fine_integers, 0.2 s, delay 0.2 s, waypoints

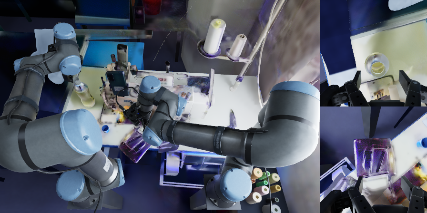R 285 79 178, -13 22 -97, 67 74 8, 70. L 525 418 273, 8 25 -97, 95 -31 0, 69. Camera -125 -21 1065, 51 0 -86, 0 -100 1
28465,7893,17777,-10429,-27364,-2400,7003,52487,41751,27331,-24074,-17419,-3140,6919

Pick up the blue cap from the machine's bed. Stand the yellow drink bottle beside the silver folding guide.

32004,18859,11532,-8065,-29659,-846,7021,52486,41838,27301,-24088,-17411,-3109,6960
